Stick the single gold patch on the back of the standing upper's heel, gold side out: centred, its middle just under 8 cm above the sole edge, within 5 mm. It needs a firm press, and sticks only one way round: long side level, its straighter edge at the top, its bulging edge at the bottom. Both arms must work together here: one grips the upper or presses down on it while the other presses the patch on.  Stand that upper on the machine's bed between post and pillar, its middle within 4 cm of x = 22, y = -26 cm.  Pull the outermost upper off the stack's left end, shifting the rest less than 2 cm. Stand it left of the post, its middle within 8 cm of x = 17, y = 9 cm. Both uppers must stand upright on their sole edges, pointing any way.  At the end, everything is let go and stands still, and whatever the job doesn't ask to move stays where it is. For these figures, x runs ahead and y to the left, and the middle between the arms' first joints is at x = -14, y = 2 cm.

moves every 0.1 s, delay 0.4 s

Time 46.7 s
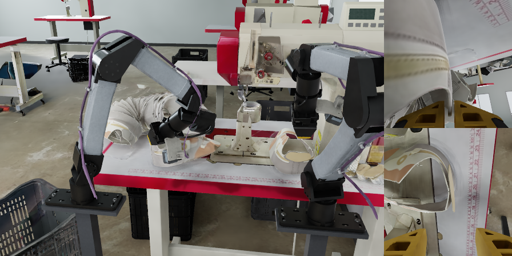C523 R577601479512594532485533407036 L466619508444565551426488434004

L490505496496502508500
L491505497497501507500
L492505496496500506500
L492505497496499504500
L491504497496498504500
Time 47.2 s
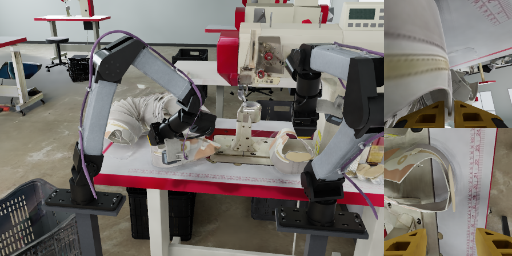C523 R577601479512594532485534407036 L466620508444563553424486436004

L491504496496498503500
L492504496496498503500
L492504496496498503500
L492504496496498503500
L492504496496498503500
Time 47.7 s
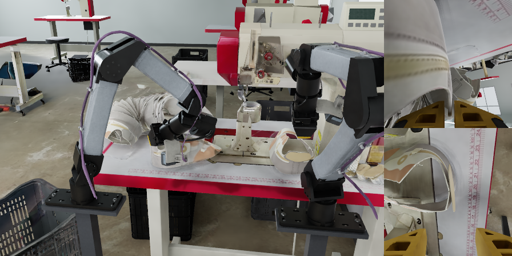C523 R577601479512594532485534407036 L466620508443562555423484438004

L492504496496498503500
L492504496496498503500
L495503498498499502500
L498501499499499501500
L498501499499499501523
L498501499499499501523
L499500499499499500514
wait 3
L508492493
L515484487500500497500
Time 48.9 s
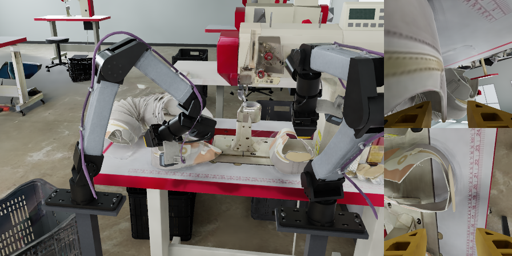C523 R577601479512594532485534407036 L465620507442561554424482438025

L516477481503500491500
L514472477505500487500
L508469475507499482500
L505464476508498477500
L501472482506498482500
L498483489504498490500
L498492495502498496500
